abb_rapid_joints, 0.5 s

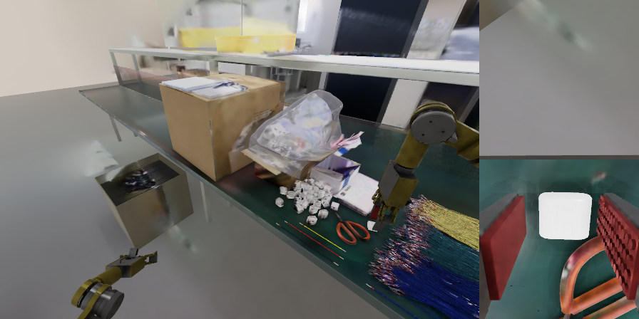R joints -26 54 -145 98 71 -111 -20, 475 -431 33, 0 0 -100, -95 32 0, 39. L joints -79 -90 105 -100 19 44 -23, 569 423 -274, 74 1 -67, 2 -100 1, 83. Torso joints 27. Base. Camera 52 -2 533, 85 0 -53, 0 -100 -1
T_ROB_R: MoveAbsJ [-25.7,53.9,-144.7,97.6,70.9,-110.7,-19.8], vmax, fine, tool0;
T_ROB_R: g_MoveTo 38.7;
T_ROB_L: MoveAbsJ [-79.4,-90.2,105.0,-100.3,19.3,44.1,-23.2], vmax, fine, tool0;
T_ROB_L: g_MoveTo 83.0;
Set_torso [27.1];
Set_base [0.0,0.0,0.0];

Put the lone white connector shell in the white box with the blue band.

T_ROB_R: MoveAbsJ [-27.6,53.8,-144.1,98.5,69.5,-110.3,-19.8], vmax, fine, tool0;
T_ROB_R: g_MoveTo 30.5;
